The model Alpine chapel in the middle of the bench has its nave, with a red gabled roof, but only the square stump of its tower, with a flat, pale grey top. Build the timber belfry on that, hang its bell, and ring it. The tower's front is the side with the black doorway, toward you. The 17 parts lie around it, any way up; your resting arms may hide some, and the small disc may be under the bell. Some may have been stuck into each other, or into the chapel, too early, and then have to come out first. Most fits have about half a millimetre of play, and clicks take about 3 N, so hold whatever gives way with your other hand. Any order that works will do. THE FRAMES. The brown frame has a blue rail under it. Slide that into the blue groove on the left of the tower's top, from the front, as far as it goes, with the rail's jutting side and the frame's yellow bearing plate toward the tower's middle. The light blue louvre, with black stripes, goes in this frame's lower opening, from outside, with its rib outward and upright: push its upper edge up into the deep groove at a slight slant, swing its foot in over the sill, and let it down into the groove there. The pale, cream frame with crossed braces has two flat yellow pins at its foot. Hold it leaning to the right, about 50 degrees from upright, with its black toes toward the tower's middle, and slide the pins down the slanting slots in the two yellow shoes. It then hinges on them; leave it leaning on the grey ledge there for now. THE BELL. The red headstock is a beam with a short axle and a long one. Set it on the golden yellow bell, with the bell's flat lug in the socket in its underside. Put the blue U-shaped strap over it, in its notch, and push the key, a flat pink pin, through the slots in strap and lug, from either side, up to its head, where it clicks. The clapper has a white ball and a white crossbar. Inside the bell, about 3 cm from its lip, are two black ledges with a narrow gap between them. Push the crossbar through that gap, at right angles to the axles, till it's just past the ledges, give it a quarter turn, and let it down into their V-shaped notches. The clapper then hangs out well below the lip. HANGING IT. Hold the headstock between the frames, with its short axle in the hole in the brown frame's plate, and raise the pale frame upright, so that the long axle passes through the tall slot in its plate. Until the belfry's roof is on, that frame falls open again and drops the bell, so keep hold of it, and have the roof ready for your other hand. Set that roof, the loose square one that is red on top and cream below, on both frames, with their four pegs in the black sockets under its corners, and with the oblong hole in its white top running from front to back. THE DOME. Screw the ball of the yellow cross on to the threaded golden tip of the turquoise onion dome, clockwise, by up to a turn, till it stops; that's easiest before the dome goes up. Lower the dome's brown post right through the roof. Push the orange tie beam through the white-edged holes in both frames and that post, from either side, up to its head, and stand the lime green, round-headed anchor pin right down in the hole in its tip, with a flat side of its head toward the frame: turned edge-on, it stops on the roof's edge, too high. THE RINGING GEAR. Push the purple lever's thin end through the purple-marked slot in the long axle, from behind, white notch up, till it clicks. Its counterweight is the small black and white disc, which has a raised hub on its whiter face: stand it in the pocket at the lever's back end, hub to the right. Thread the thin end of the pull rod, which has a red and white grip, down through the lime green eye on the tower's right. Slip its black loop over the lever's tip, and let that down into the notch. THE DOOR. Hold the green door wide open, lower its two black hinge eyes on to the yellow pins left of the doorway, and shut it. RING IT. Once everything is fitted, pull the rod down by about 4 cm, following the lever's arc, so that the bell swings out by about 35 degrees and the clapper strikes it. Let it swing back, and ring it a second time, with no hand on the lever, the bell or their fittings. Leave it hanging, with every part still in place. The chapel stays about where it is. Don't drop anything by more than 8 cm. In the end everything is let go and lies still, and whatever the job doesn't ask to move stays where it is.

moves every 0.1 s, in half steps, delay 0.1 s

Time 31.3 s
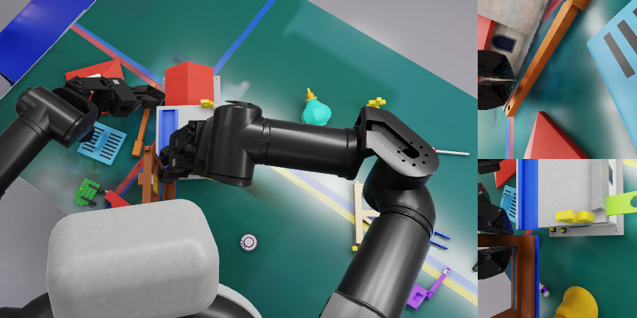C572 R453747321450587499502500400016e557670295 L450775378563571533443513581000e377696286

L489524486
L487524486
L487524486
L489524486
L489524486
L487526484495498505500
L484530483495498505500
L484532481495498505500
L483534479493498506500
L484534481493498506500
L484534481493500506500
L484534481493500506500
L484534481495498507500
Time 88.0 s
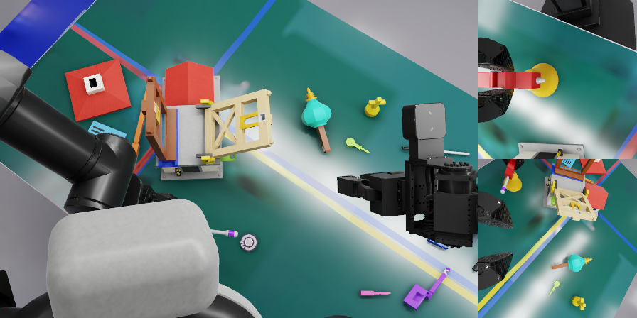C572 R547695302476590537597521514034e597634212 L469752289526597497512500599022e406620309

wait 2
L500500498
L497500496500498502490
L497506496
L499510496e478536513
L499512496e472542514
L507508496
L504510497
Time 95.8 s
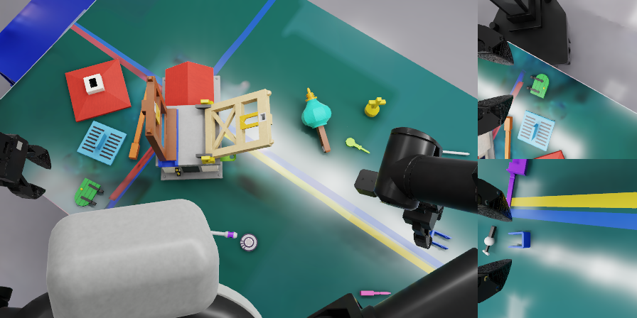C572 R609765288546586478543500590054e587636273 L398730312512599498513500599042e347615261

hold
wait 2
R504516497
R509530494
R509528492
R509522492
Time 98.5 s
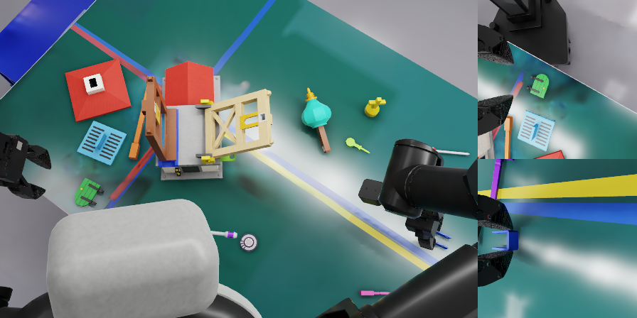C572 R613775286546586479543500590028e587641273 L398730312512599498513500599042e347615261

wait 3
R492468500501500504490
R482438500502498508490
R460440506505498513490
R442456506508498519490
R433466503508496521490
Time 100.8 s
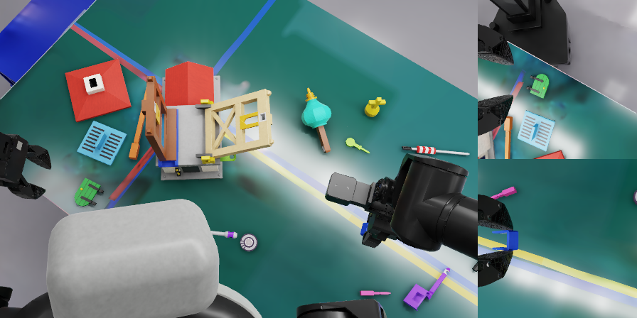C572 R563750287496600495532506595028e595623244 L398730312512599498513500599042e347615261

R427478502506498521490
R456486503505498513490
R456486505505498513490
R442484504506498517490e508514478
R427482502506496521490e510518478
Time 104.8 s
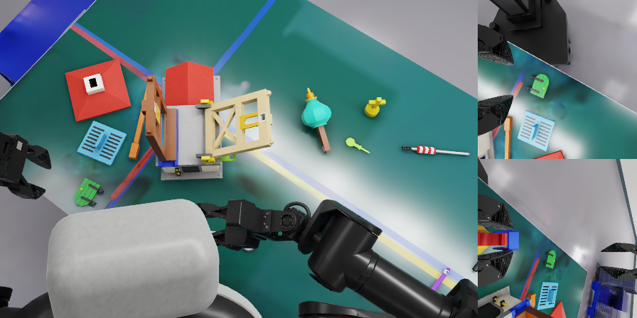C572 R467740290415551510511499599029e588690228 L398730312512599498513500599043e347615261

R498504500
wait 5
R500502500
R502504498
R502508498
R502512498
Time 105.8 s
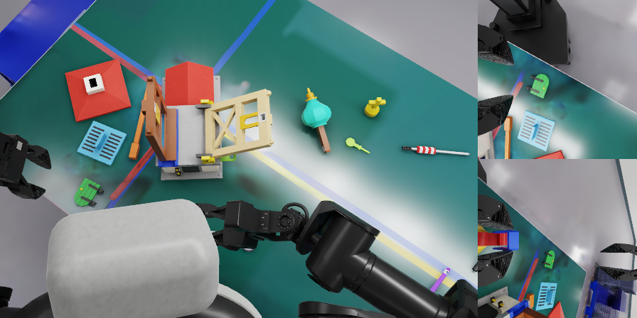C572 R467740290414551511511498599029e587691228 L398730312512599498513500599043e347615261

R502514498
R500510498
R500510498
R500512498
R502514498
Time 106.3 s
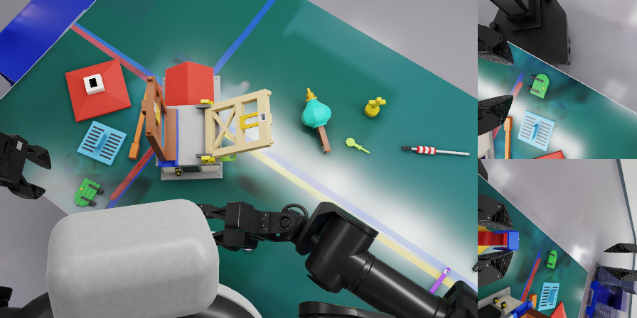C572 R467743290415551511512498599029e587691228 L398730312512599498513500599043e347615261

R501510496
R501512496
R502518498
R500500500500500500490
R500500500
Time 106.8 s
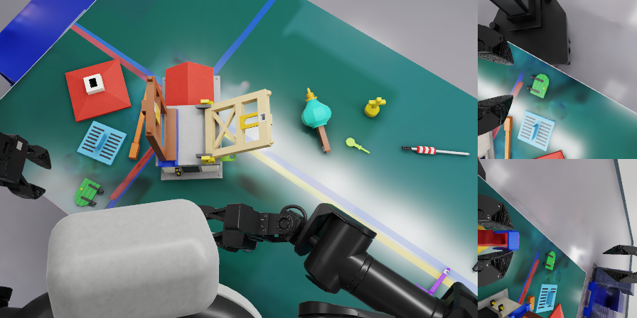C572 R466743289414549510511498599029e586692228 L398730312512599498513500599043e347615261

hold
hold
hold
hold
R499500496510504498490
R498500492519506494490
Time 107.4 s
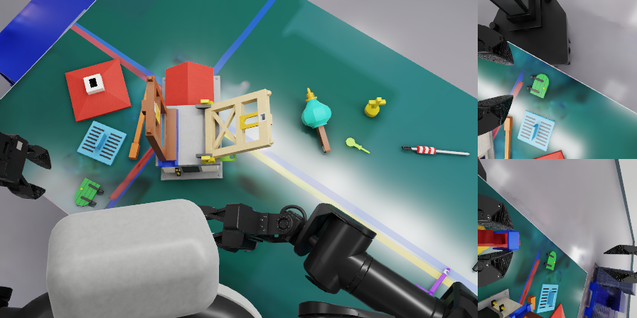C572 R466743290414550514512494599029e586691227 L398730312512599498513500599043e347615261

R499504484515504493490
R499504486515506493490
R497500484519508492490
R496502480513506493490
R497502484
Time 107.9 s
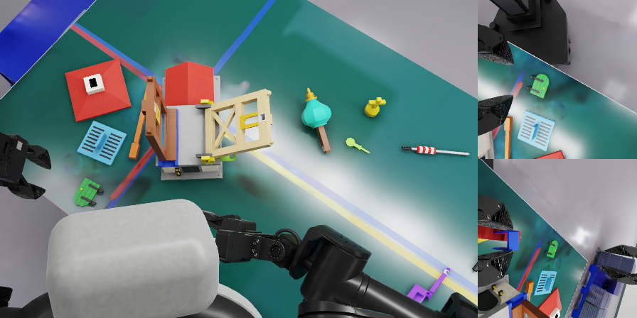C572 R465743288419552527518478596029e588689224 L398730312512599498513500599043e347615261

R500502492
R501500496
R501500496
hold
hold
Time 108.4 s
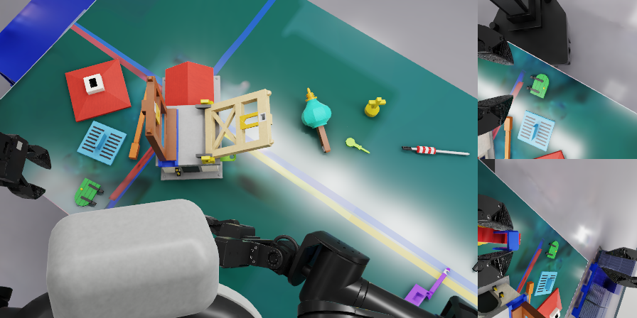C572 R465743287419552527518478596029e588689223 L398730312512599498513500599043e347615261

hold
hold
R500502498
hold
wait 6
R500504502
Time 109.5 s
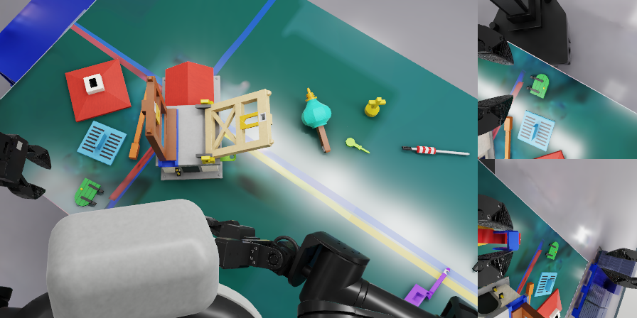C572 R465743287419552527518478596029e588688223 L398730312512599498513500599043e347615261

R500506502
R502508502
R502510502
R500500500
R500500500500500500490
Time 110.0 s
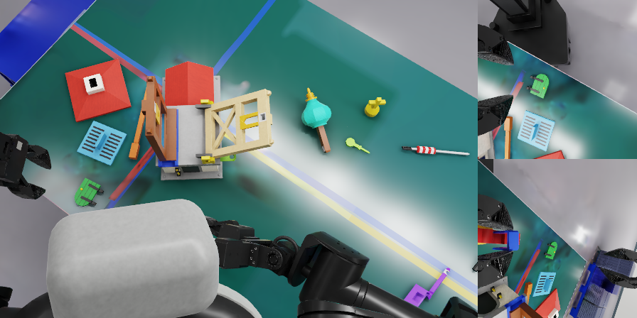C572 R465743287419552527518478596029e588689223 L398730312512599498513500599043e347615261

hold
hold
hold
hold
R502502498498508498490
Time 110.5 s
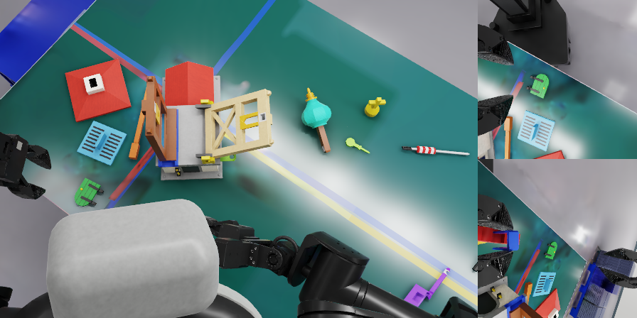C572 R465743287419551527518477596029e588689222 L398730312512599498513500599043e347615261

R501502494498516498490
R498502490496518499490
R498502488494518499490
R498502490496510499490
R498502490
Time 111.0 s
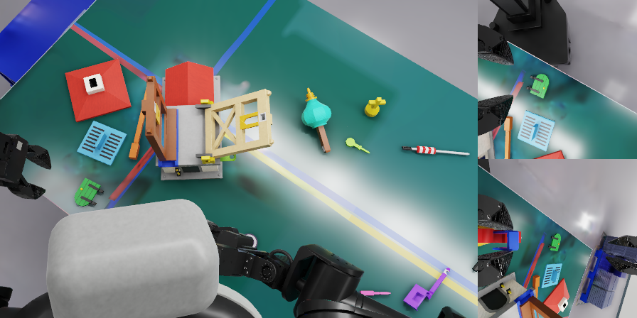C572 R465743286424553536530480593029e587690219 L398730312512599498513500599043e347615261

R500506498
R500510500
R500514502
R498510502
R498510502
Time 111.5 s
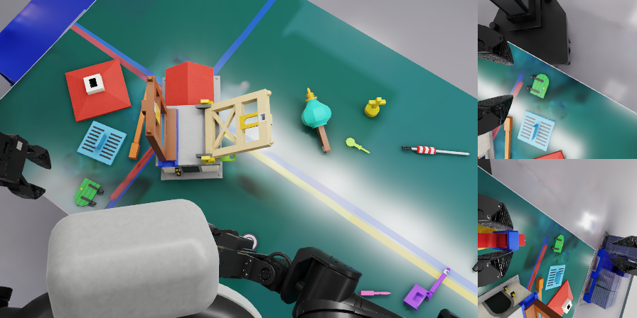C572 R465746286424554536530480593029e586690219 L398730312512599498513500599043e347615261

R499510504
R499510504
R499508504
R499508504
R498508502
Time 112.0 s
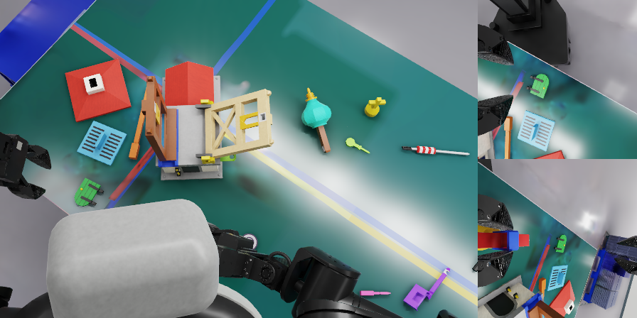C572 R466749286424554536530480593029e586691219 L398730312512599498513500599043e347615261

R498508502
R498508502
R499508504
R499508504
R499508504
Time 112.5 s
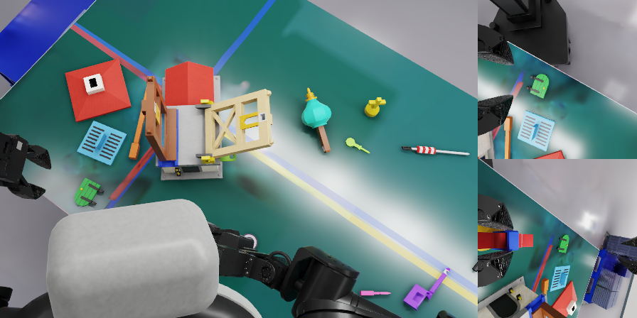C572 R466752287424554536530480593029e585692219 L398730312512599498513500599043e347615261

R498510502
R498510502
R499510504
R499510504
R501514504
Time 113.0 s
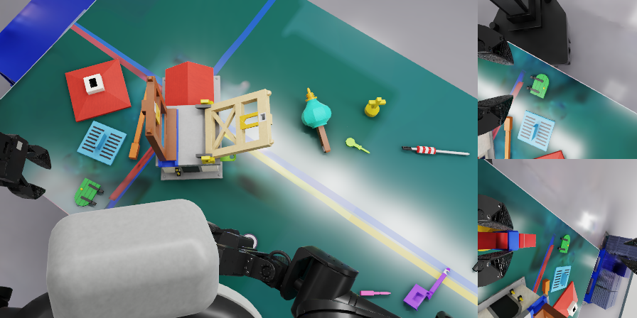C572 R465753287423553536530480593029e585692219 L398730312512599498513500599043e347615261

R505518503
R500500500500500500490
R500500500
hold
hold
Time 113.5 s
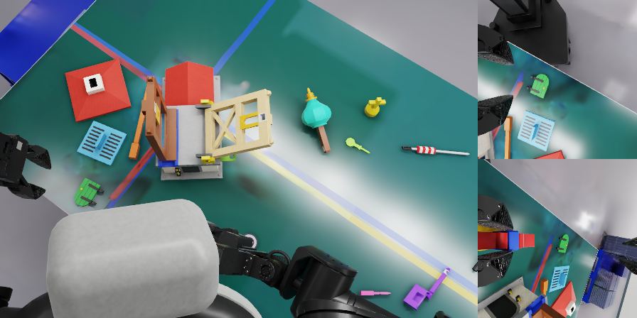C572 R465753288423552536530479593029e584693219 L398730312512599498513500599043e347615261

hold
R500500500500500500522
R500500500500500500522
R500500500500500500520
R498498500500500502509
hold
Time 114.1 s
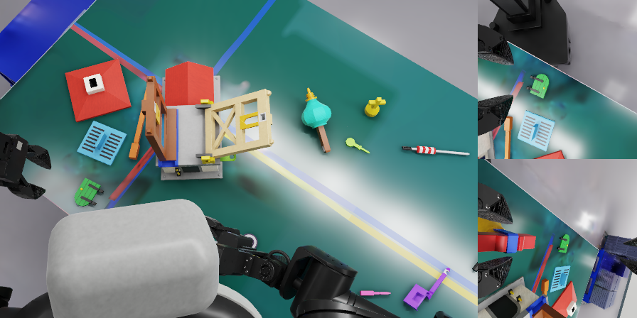C572 R465753288423552536530479593049e585692219 L398730312512599498513500599043e347615262

hold
hold
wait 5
R523486491 L527506491500502502506
R545472481 L553510481500504502506
R565470487498498492500 L570512474500508502505
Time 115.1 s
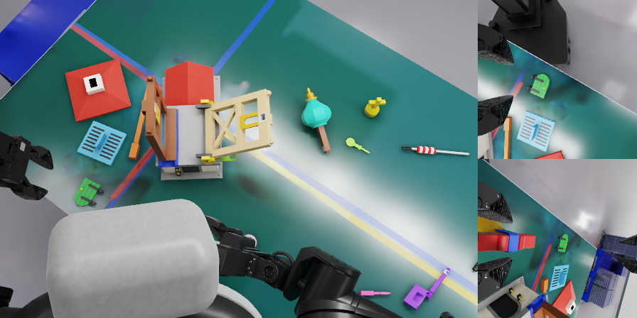C572 R469751286423552537531480593049e588687220 L403731310511599499513500599046e349615266

R569476498495498487500 L569512476501508504500
R569474509497500486500 L566510474501508504500
R567476511496500489500 L567510476500510502500
R568480513495498487500 L565512477500510502500
R571482518497498486500 L565512477499508504500e573480569
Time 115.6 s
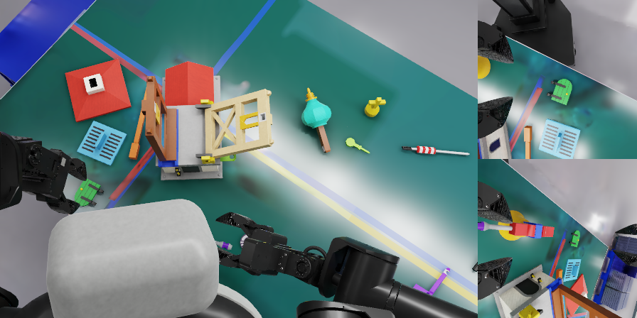C572 R488745288429562534529482594049e598662228 L420735304508600498518500598048e360614282

R543486510498498492500 L540506484499506504500e552484545
R547492511496498491500 L541506490501506504500
R560488512496500489500 L552510483500504502500
R576486523497500484500 L565512481500508502500
R547492511498498490500 L541506490500506502500
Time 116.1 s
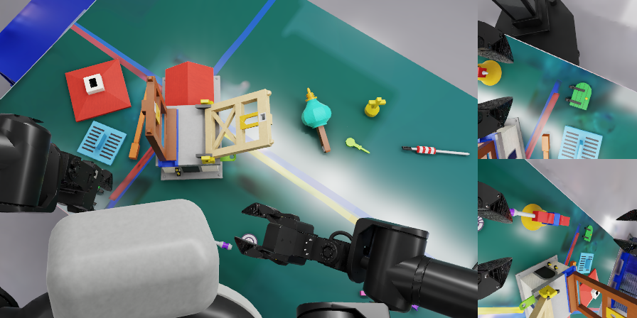C572 R500741291434568531527483595049e600641236 L431737300506600498521501598048e374612293

R549492512498498490500e485430526 L541506490500506502500
R560488512494500489500e478416525 L552510483503504504500
R577488519495500485500 L565512479501508504500
R547492511498498490500 L542508487500506502500
R549492511498500490500 L543508489500504502500
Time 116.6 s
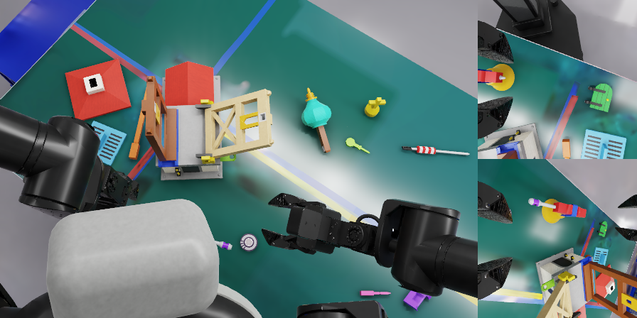C572 R513739294439574529525483595049e595622241 L442739296503600498525501597048e390611301

R560486512494500489500 L552510483500504502500
R578484521495500485500 L567512480500508502500
R550490514498500490500 L542508487
R547490511496500493500 L540516488500504502500
R559486511494500491500 L546528485500504502500
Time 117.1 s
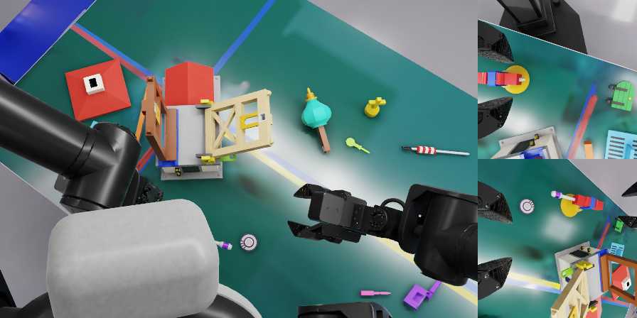C572 R525735296445579525524486596049e591612241 L453742292501600498528501596048e404614306

R573484520497500486500 L553532481500506502500e558552525
R547490513498500490500e493484485 L534520487e527552523
R539492511496500493500e497492486 L520508490
R535490509497500495500 L508502498
R537490511499500494500
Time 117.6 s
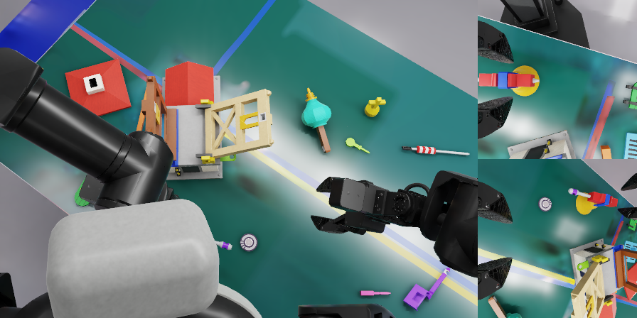C572 R539732300452585522523487597049e589607239 L460746289500600498530502595048e411622309

R530492506499500494500 Le484528511
R526494505 Le482536512
R519496504499500496500 L506498499
R517498503
R515496501497500496500
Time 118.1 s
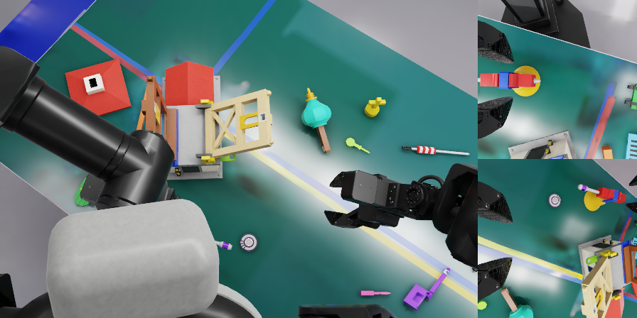C572 R544731301454586522522488597049e588606238 L461746289500600498530502595048e410625311

R515496503 Le485532509
R513496504 Le484536509
R513496504 L505500497
R508498500
R506500501
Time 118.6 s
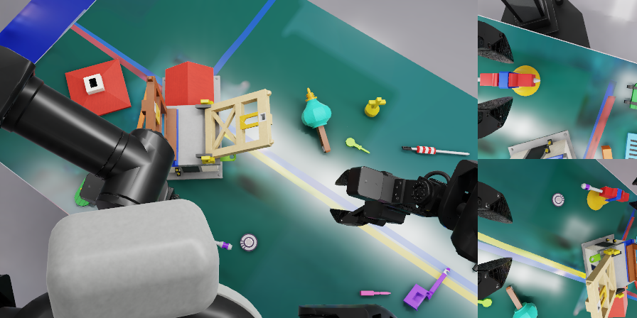C572 R546731302455587521522488597049e587605238 L461746289500600498530502595048e408628311

Le495518505
Le495516503
hold
hold
hold
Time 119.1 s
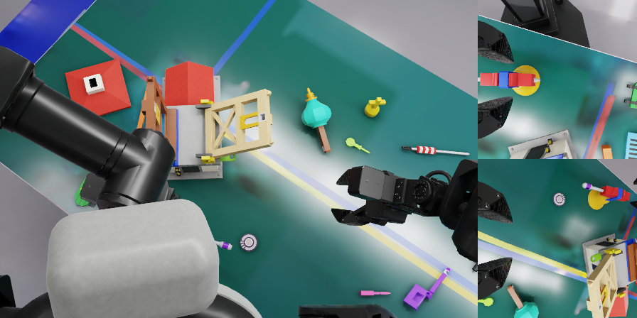C572 R546731302455587521522488597049e587605238 L461746290500600498531502595048e408630312

hold
hold
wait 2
L498518498
L498532498
L497534496
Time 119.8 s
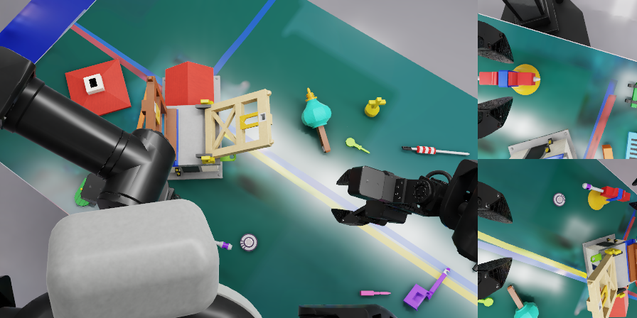C572 R546731302455587521522488597049e587605238 L461749290500600499530501595048e407632312

L497528496
L498524498e497538507
L498520498e495540505
L503514495
L504512499
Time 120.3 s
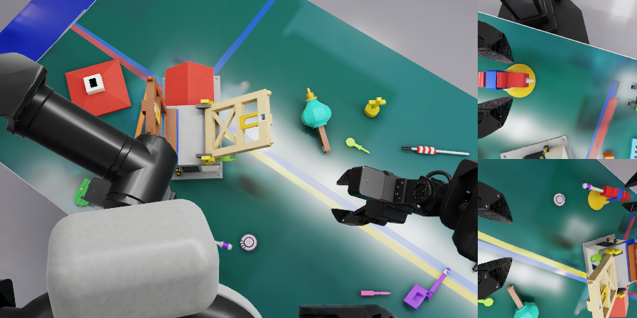C572 R546731302455587521522488597049e587605238 L460754289500600498530502595048e407639313

L500512500
L500514498
L500514498e496530503
L500508500e496526501
L502502498
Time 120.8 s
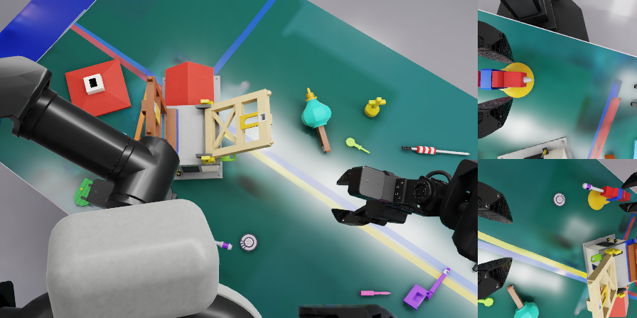C572 R546731302455587521522488597049e587605238 L460757289499600498530502595048e407642314

hold
hold
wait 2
L500500498500502500460
L500500498500502500460
L500500498500500500460
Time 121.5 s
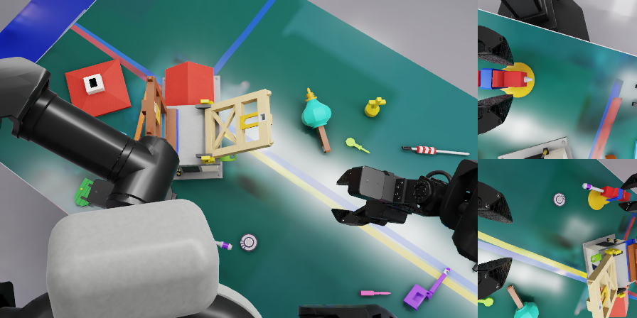C572 R546731302455587521522488597049e587605238 L460757289500600499531501595022e407643314

L500500500500500500479
L502500500500500500479
L502500500500500500479
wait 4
L501500504500516500490
L501500506500530500490
L501500506502536500490
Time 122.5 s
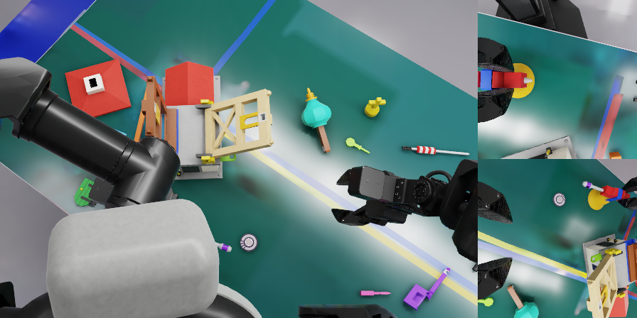C572 R546731302455587521522488597049e587605238 L461757290500600498540502591022e407643314

L499500504500536500490
L498500502500536502490e502488500
L497500505500536502490e504486499
L498502502500536502490
L496502503500536502490
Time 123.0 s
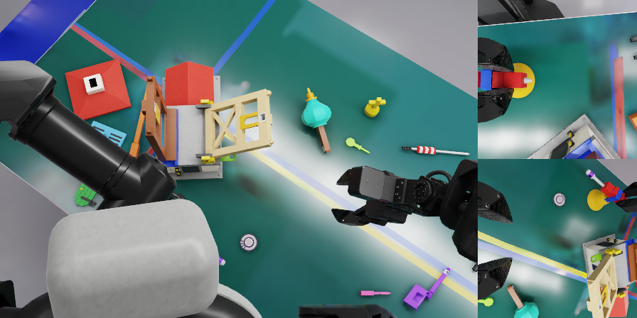C572 R546731302455587521522488597049e587605238 L463757292500600499570501572022e409638313

L495500503500538502490
L493500506500536502490e501478496
L493502506501536504490e499484496
L496502503500536502490
L498500502500536502490
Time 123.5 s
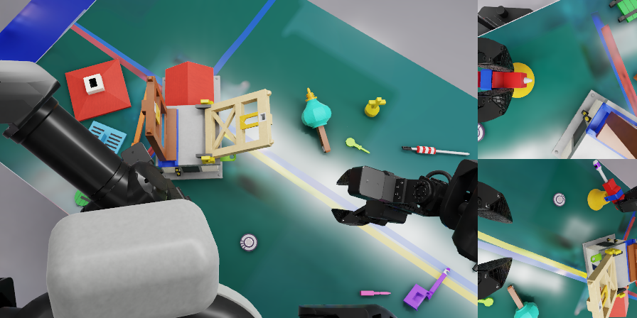C572 R546731302455587521522488597049e587605238 L464757293500600500588500548022e410633313

L497502505500536502490
L497502507500536502490e494494499
L496502509500534502490e486504501
L496502503500518502490
L495502503
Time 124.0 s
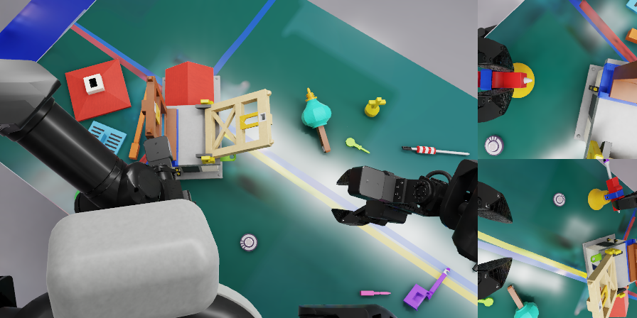C572 R546731302455587521522488597049e587605238 L465757293499600500598501521022e411630312

L495500503
L494500501
L494502501
L494502501
L494500501
L494500501
R507514476497498484486 L496502501
R515530454492496471486 L496502501
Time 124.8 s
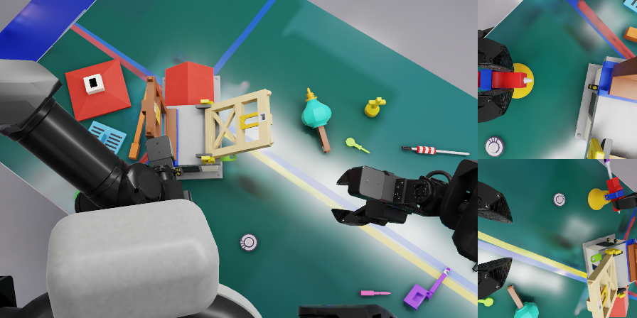C572 R549733300462590520521488597044e585603241 L465757294499600500598501520022e411630312

R508538439489494467489
R510540437489494467500
R507540435489492467500
R507540435489492467500e489504547
R505542434489492467500e495518556
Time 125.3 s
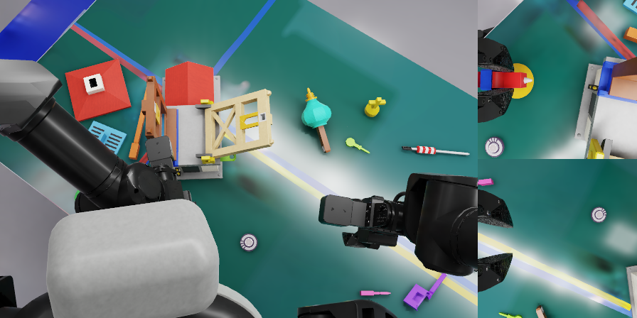C572 R554742286489599512514490598036e580600250 L465757294499600500598501520022e411630312

R501542434490492469500
R501542433488492470500
R503542432488492470500
R501544433488492470500
R501544433488492470500
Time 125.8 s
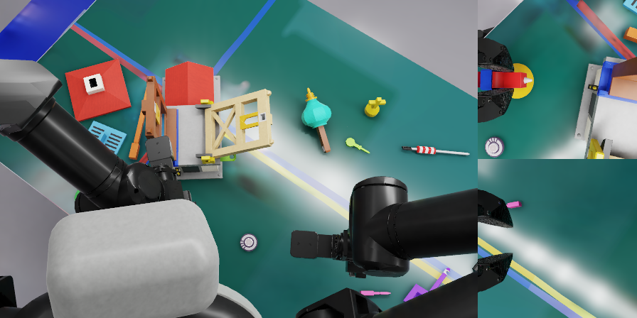C572 R560753270523597504508494600036e575615273 L465757294499600500598501520022e411630312

R502544438488490472500
R503540444489492474500
R503532456490494480500
R506528468493496485500e464568542
R510526478496498489500e477558527
